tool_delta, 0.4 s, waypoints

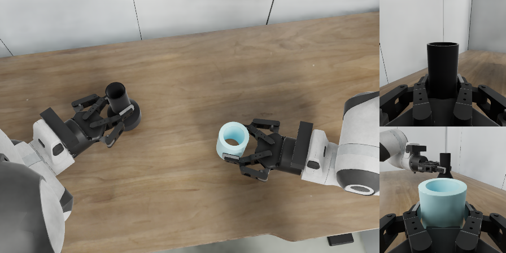R 95 765 290, -94 17 29, 30 0 95, 61. L -159 755 380, 73 9 68, 68 0 -73, 41. Camera 848, 0 92 39, 100 0 0

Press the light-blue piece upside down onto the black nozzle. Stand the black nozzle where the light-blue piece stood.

R560505506495499501460 L504544543487499501460
